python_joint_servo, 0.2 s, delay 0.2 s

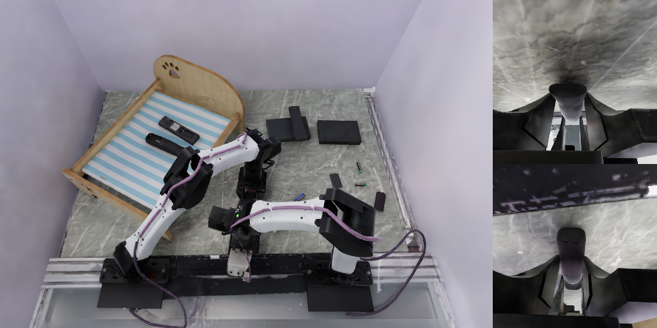R joints 74 100 61 -51 -1 -100, 112 -26 36, -1 0 -100, 11 99 0, 32. L joints -49 143 119 -77 9 -42, 231 -39 16, -23 3 -97, -11 -99 0, 41. Camera -168 -15 958, 50 -1 -86, 1 -100 2
right.servo_j([1.298, 1.743, 1.057, -0.887, -0.010, -1.739])
right.gripper.move(0.032)
left.servo_j([-0.853, 2.497, 2.083, -1.344, 0.155, -0.734])
left.gripper.move(0.041)

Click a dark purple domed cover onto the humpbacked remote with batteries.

right.servo_j([1.298, 1.749, 1.059, -0.890, -0.013, -1.739])
right.gripper.move(0.045)
left.servo_j([-0.852, 2.498, 2.084, -1.351, 0.157, -0.733])
left.gripper.move(0.000)
